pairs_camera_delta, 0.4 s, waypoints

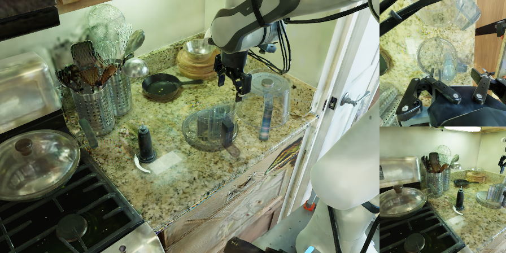R 123 -102 1021, -2 73 68, 52 59 -62, 88. Camera 797, 0 -75 -66

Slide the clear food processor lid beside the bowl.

position x=-4 y=+66 z=+67 rotation rx=-1.5 ry=+3.0 rz=+0.7 grip=+1
